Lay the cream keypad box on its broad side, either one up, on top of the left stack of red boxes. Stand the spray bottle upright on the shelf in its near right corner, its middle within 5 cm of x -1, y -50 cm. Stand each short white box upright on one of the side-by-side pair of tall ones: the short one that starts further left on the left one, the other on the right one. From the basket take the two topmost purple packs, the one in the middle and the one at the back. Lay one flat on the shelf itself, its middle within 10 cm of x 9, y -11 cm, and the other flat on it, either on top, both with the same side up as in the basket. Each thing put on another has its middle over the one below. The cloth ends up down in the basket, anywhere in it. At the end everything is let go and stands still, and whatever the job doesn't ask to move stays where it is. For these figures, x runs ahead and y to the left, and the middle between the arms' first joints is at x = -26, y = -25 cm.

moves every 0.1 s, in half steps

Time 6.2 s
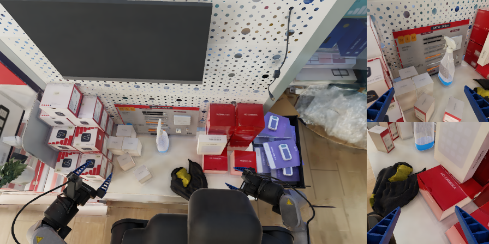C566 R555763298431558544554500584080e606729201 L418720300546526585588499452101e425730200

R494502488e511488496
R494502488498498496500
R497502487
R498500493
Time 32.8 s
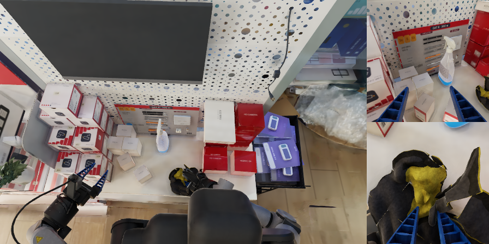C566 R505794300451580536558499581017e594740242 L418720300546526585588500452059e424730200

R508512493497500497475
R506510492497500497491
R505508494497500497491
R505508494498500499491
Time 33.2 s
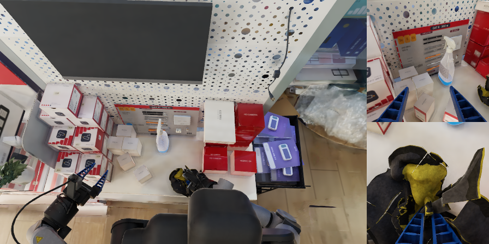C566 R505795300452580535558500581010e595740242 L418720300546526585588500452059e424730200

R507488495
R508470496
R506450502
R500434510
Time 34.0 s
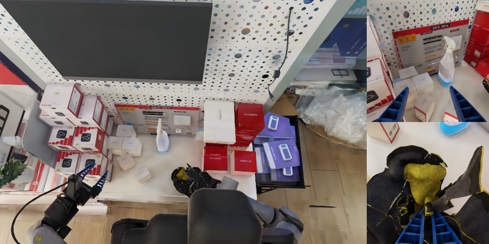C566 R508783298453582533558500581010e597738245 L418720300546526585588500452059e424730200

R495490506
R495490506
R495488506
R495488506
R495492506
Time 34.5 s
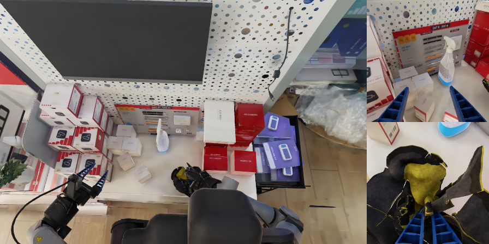C566 R508782299453581534558500581010e597738245 L418720300547526585588500452059e424730200

R496496505
R499498502
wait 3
R511478496502492504491
R522458492504484508491
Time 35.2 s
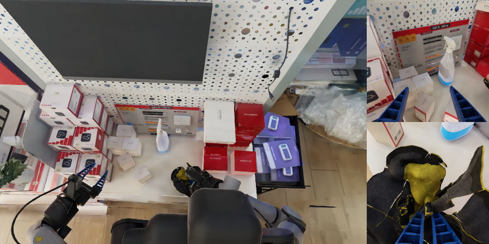C566 R508778298449579532554501584010e600736245 L418720300547526585588500452059e424730200

R548462492507482508491
R564472487507482508491
R571482485505484507491
R573490486505488504491
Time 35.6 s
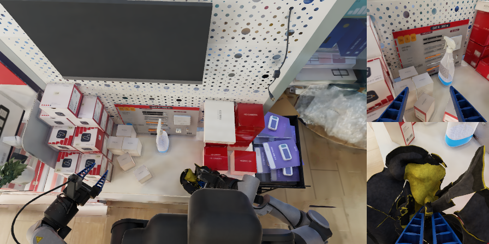C566 R519772295439574528543500590010e617724240 L418720300547526585588500452059e424730200

R577500487503490503491
R577504485500490503491
R581510488
R583514490500498497491
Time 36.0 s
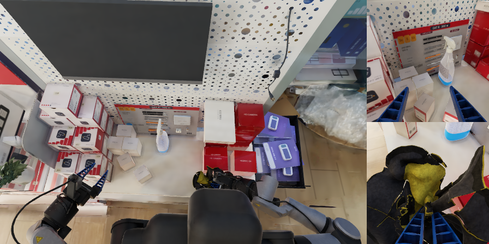C566 R534771293435572526536500593010e629707234 L418720300547526585588500452059e424730200

R580516487500496497491
R579522491497500495491e522440476
R579526494496504492491e515454478
R573524495496506492491
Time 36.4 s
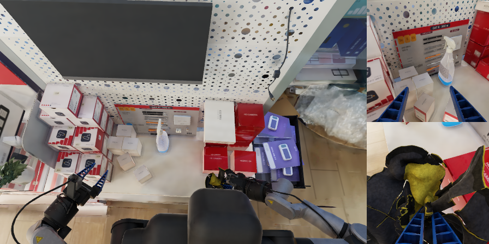C566 R548775291437574525536500593010e634695230 L418720300547526585588500452059e424730200

R568538496496506492491
R561550498497504495491
R546544494495504496491
R532550495
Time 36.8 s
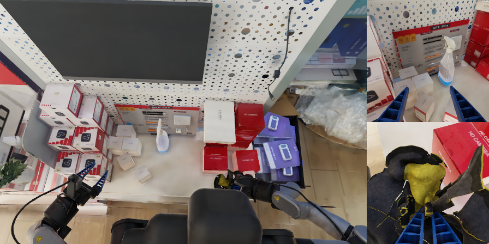C566 R559783291440576525538499592010e634693228 L418720300547526585588500452059e424730200

R518562497
R513560497
R507548498
R503524500498500499540
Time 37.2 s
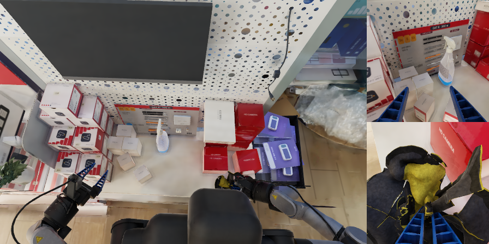C566 R561793291441576525539500592014e632700227 L418720300547526585588500452059e424730200

R501508496498500499540
R501502498500498500540
R501504496500498500522
R503504497498500499509
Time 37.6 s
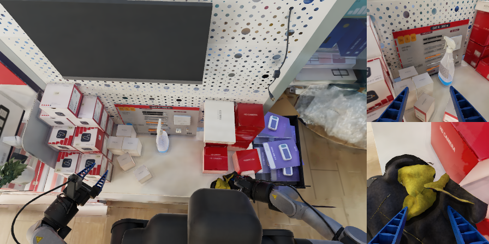C566 R561793292440576525538500592059e632701227 L418720300547526585588500452059e424730200

R503504497
hold
hold
hold
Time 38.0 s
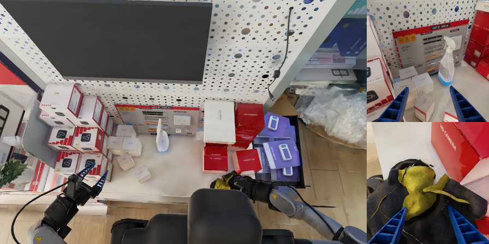C566 R561793291441577525538500592060e633700227 L418720300547526585588500452059e424730200

R507476495
R513452493
R518436494e514436488
R519434489e514428488
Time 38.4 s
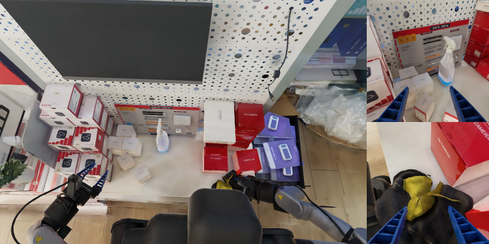C566 R563784290440576525538500592060e635690226 L418720300547526585588500452059e424730200

R539432490
R559434494
R570454505503510500500
R572476509504518501500
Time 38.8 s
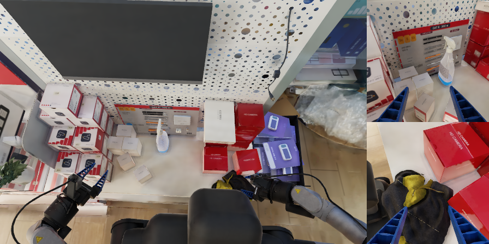C566 R574771291440575529541498591060e636674223 L418720300547526585588500452059e424730200

R573486508503520503500
R572488512506524505500
R572490522511530506500
R550494517509524505500
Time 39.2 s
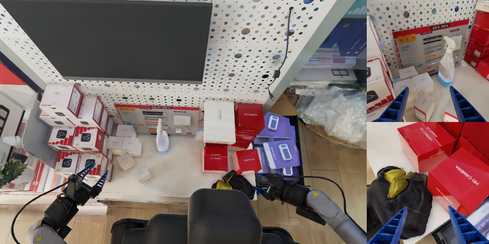C566 R588769294444571542556495583060e634677212 L418720300547526585588500452059e424730200

R541494515509520505500
R541492515509520505500
R540494514506518505500
R530494511505514504500
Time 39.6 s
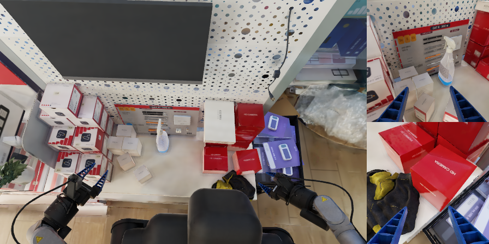C566 R596767297447567553566493575060e632681204 L418720300547526585588500452059e424730200

R520496511504510501500
R517496508504508501495
R518496507503508503495
R518496507502508501500
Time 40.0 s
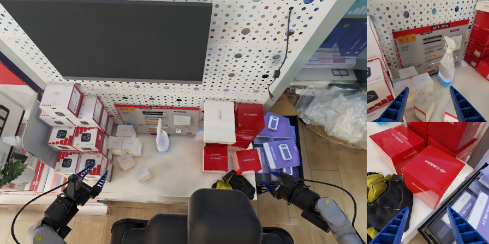C566 R599767298450565557570493571056e631683202 L418720300547526585588500452059e424730200

R513496506503506500500
R512498504
R512498504502506501500
R512496507503506503500
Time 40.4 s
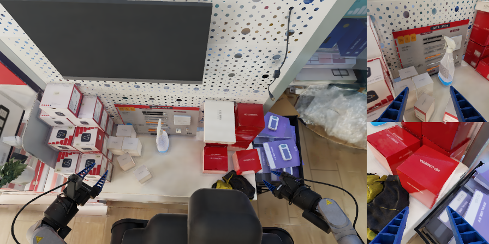C566 R601767299451564560573492568056e630684201 L418720300547526585588500452059e424730200

R511498506
R506498505
hold
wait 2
R502496507502504501500e498502499
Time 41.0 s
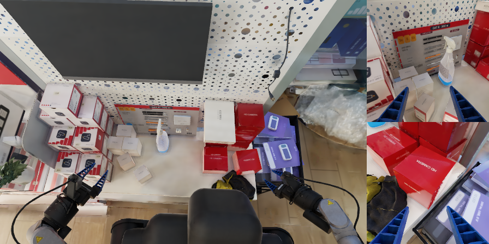C566 R603766299452563561574492567056e630685200 L418720300547526585588500452059e424730200

R508492519505512504500e497506495
R514484537508522509500e495516493
R521476550510534516500e492524491
R532468562514542521500e489532488
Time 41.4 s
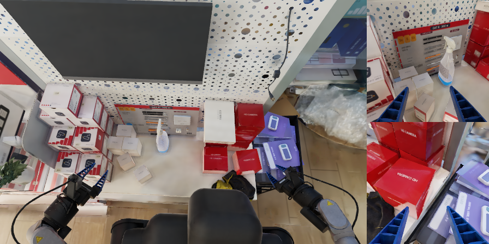C566 R607762308460555573586495550056e629689199 L418720300547526585588500452059e424730200

R544464566516550525500e486542489
R556462568518558532500e483548489
R561462565518562538500e481554492
R569470555516564544500e478560495
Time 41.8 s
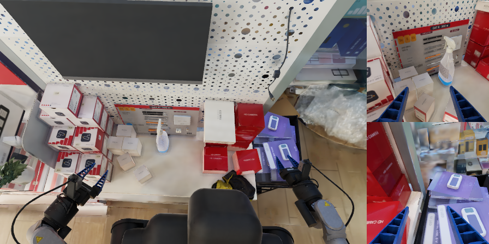C566 R621756321486539591598516509056e625699197 L418720300547526585588500452059e424730200

R572478545517564549500e474564500
R570490534516566554500e472566503
R568508521513568557500e468570508
R552524511511564560500e464570512
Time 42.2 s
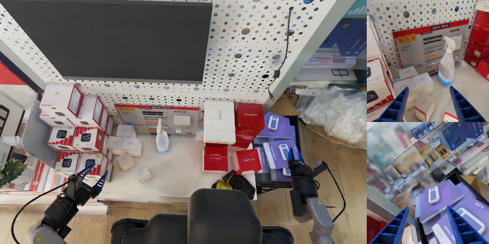C566 R637756325519531593577554466056e619712197 L418720300547526585588500452059e424730200

R534540502508560563500e463566517
R515554497505556563500e461564523
R497562495502552561500e462560525
R478566492501548560500e461556530
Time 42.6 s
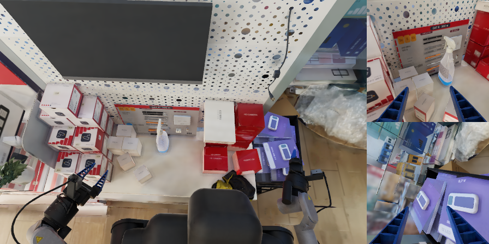C566 R640769323540543581526579445056e611724202 L418720300547526585588500452059e424730200

R459566493499542556500e462550531
R448564494497536552500e463544530
R441556496496528546500e467536528
R441546496494522539500e471530526
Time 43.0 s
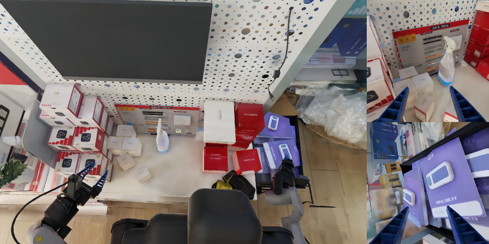C566 R630783320541560569482579441056e605733207 L418720300547526585588500452059e424730200

R448536497493518531500e475524521
R460522499497512523500e482516516
R474512500499506514500e489510507
R490504500e495504503
